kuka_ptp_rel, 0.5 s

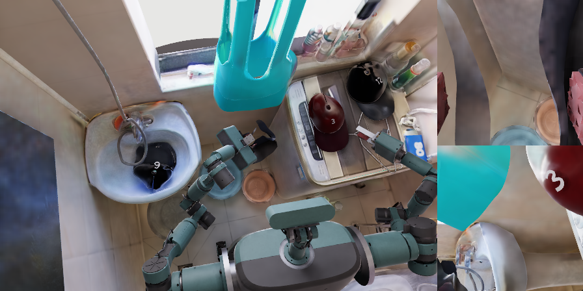R joints 144 -71 94 135 50 -88 -108, 387 -374 1040, 75 55 -37, -13 -42 -90, 60. L joints -147 -113 138 -116 -12 108 5, 436 26 999, 34 -59 -73, -91 -41 -10, 42. Camera 158 193 2127, 24 -4 -97, -17 -99 0

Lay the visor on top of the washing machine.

R: PTP_REL {A1 0.61, A2 -2.10, A3 -0.77, A4 0.73, A5 -0.87, A6 -1.58, A7 -0.67}
R: GRIP(59.8)
L: GRIP(0.0)
